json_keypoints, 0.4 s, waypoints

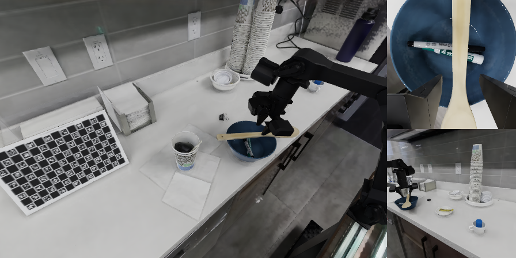R 378 106 107, 8 14 -99, 86 -52 0, 43. Camera 177 579 575, 53 -44 -73, -62 -78 2
{"arm": {"points": [368.9, 89.9, 225.7, 351.5, 122.4, 107.3, 405.3, 90.0, 107.2]}}

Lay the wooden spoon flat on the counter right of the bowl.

{"arm": {"points": [374.8, 96.2, 198.2, 355.9, 127.6, 79.8, 408.5, 95.9, 78.9]}}
